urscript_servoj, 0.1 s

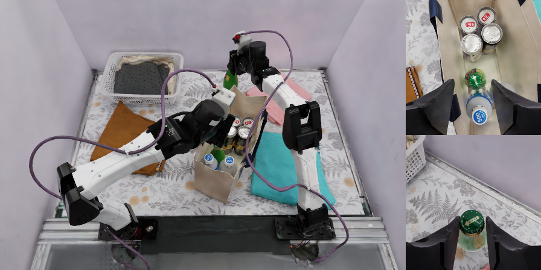R joints 16 137 119 -4 -14 -5, 638 -80 175, 80 49 -35, 52 -85 0, 29. L joints -59 82 84 -40 -21 -15, 243 -3 288, 68 -45 -57, -55 -83 0, 50. Camera -193 39 971, 52 0 -86, 0 -100 -1
servoj([0.2856, 2.3900, 2.0796, -0.0644, -0.2487, -0.0865]) # right
rq_move(168) # right
servoj([-1.0378, 1.4269, 1.4651, -0.7044, -0.3600, -0.2646]) # left
rq_move(106) # left

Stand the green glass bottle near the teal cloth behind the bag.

servoj([0.2770, 2.3552, 2.0305, -0.0773, -0.2484, -0.0872]) # right
rq_move(255) # right
rq_move(108) # left
